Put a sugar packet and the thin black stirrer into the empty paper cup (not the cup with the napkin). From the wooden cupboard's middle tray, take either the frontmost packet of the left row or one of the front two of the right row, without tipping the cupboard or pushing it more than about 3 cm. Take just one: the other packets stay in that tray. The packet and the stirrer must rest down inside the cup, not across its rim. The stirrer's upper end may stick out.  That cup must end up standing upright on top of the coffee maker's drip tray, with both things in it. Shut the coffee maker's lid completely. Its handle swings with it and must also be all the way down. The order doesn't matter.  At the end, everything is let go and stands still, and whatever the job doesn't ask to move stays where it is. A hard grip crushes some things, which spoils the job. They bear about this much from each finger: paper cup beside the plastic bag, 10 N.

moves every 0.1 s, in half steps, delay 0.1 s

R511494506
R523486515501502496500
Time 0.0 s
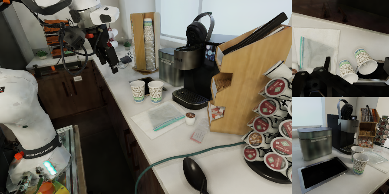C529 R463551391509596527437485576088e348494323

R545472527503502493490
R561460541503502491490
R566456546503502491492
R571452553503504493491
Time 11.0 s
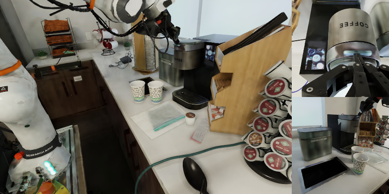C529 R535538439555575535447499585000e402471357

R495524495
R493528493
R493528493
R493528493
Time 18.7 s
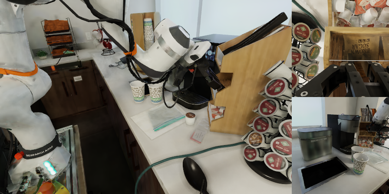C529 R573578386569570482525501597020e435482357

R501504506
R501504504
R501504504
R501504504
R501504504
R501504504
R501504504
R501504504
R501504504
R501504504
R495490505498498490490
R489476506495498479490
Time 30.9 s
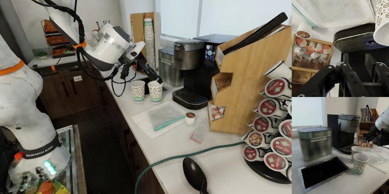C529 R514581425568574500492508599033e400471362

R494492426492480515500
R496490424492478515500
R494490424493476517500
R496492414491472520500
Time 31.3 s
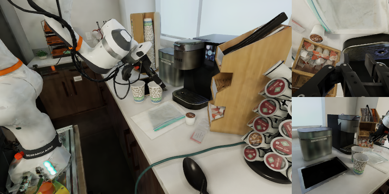C529 R515582413559580501481512598033e398471358

R494490434494478513500
R493490432494476513495
R493490430494474515495
R497490415493472519500
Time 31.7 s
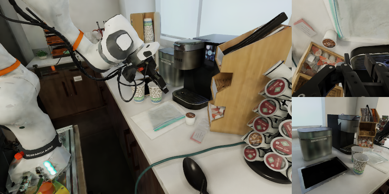C529 R517583401551586503470514594029e397471353

R495490432492478515500
R493488432492478515500
R495488430493476517500
R501488419491474520500
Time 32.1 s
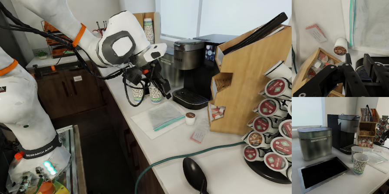C529 R518583389543590504459516590027e397471347

R504484435494478515500
R508484434494478515500
R507484432495476517500
R509486420493474521500
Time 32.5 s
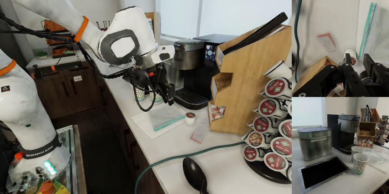C529 R518584377534594503449516585027e397472343

R510484438496478515500
R514484437494478515500
R516486433495476517500
R518490420493474521500
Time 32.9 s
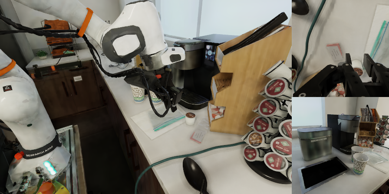C529 R519583366525597502439514578027e398472341

R520490438494480515500
R522490434494478515495
R521492432493476517495
R524492419491474520500
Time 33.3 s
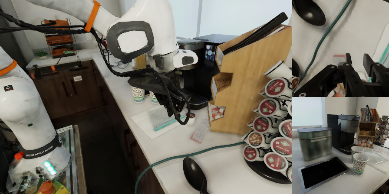C529 R520583354516599499430512571024e401472341

R524492435494480515500
R526492433494480515500
R527496429493478517500
R527496419493476519500
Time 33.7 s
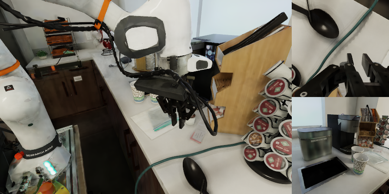C529 R521584343507600496423508563022e406472344

R528496435494480515500
R532504434494482513500
R536514432494482513500
R536522423496484513500
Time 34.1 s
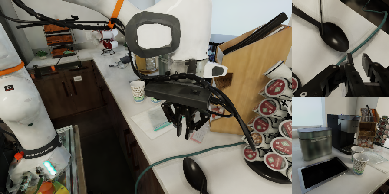C529 R523585332499600492417504555022e414473350

R534520432496486511500
R535526440497490507500
R533528456501494504500
R533528464
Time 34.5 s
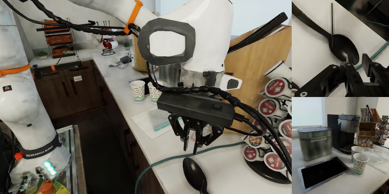C529 R526589322494599489413500550022e423476356

R531524469
R530520473
R529516479
R528514483503496495500
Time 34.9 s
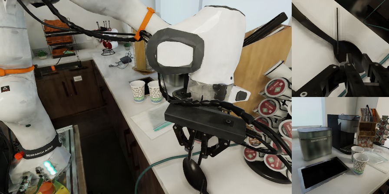C529 R528593318491599488413498550022e429479360

R528512487503496493500
R526512488503498493500
R526512488503498493500
R525508490505498493500
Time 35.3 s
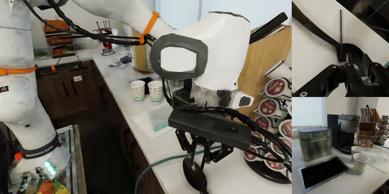C529 R529595316491599488413498550022e432480361

R523504492505498493500
R521502495505498493500
R520500499505498493500
R520498499505498493500
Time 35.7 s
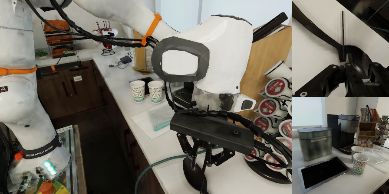C529 R530596315491599487413498550022e434481361

R518498501505498493500
R514498498503498495500
R510500498
R504500499
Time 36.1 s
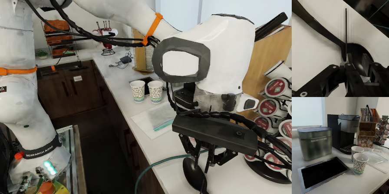C529 R532596315493599489413500549022e434481361

hold
hold
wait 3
R503526495500500500494
R507550493500498500494
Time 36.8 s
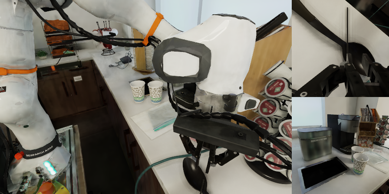C529 R532596315494599489413500549022e435481361

R505550491
R502556489
R503552491
R503548493
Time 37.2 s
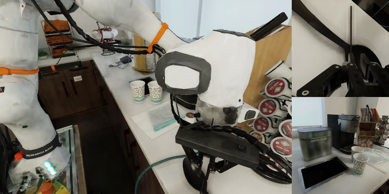C529 R533603314494599489412500548016e439484362

R501532496
R500526498
R500522500
R500520500
